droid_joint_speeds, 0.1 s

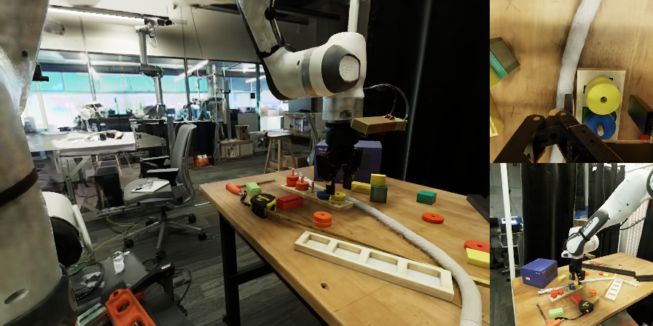R joints -3 22 2 -116 -1 138 -82, 603 -14 46, 1 -1 -100, -99 14 -1, 56. Camera 63 -302 246, 62 75 -22, 76 -65 -3

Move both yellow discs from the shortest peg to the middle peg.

[0.00, 0.04, 0.00, -0.02, 0.00, 0.05, 0.00, 0.32]
